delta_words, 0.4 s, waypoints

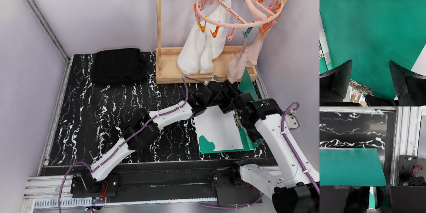R 386 716 255, 69 73 5, 8 -1 -100, 6. L 350 730 420, 90 27 33, 24 -96 14, 74. Camera 899, -1 88 48, 100 1 0

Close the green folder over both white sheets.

R right 0 close 6 L right 4 up 36 near 1 tipaway 2 tipright 4 close 1
